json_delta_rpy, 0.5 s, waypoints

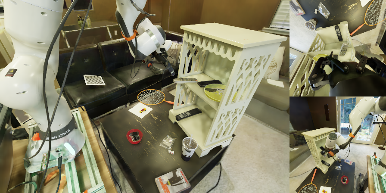R 653 126 493, 51 -20 -84, 37 93 0, 85. Camera 94 -496 888, 41 70 -58, 86 -51 -1

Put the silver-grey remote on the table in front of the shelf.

{"arm": {"position": {"x": 23.0, "y": 2.8, "z": -7.2}, "rotation": {"roll": -0.5, "pitch": -1.3, "yaw": -0.5}}}
